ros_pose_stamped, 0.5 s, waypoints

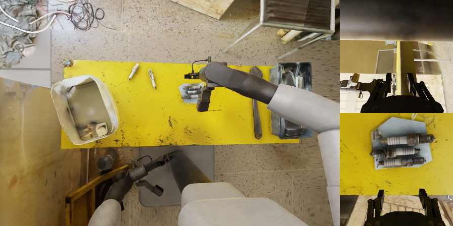R 448 -15 63, 13 2 -99, -3 100 1, 64. L 99 77 5, 44 -90 1, -1 -1 -100, 29. Camera 309 209 905, -2 -13 -99, -1 -99 13
right_pose: {position: {x: 0.4480, y: -0.0146, z: 0.0631}, orientation: {x: -0.015, y: 0.998, z: 0.008, w: 0.065}}
right_gripper: {position: 0.0641}
left_pose: {position: {x: 0.0993, y: 0.0772, z: 0.0045}, orientation: {x: -0.163, y: 0.685, z: -0.693, w: 0.152}}
left_gripper: {position: 0.0289}

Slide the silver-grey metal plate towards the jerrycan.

right_pose: {position: {x: 0.4398, y: -0.0168, z: 0.0407}, orientation: {x: -0.029, y: 0.997, z: 0.005, w: 0.070}}
right_gripper: {position: 0.0638}
left_pose: {position: {x: 0.1005, y: 0.0743, z: 0.0026}, orientation: {x: -0.157, y: 0.687, z: -0.692, w: 0.158}}
left_gripper: {position: 0.0280}
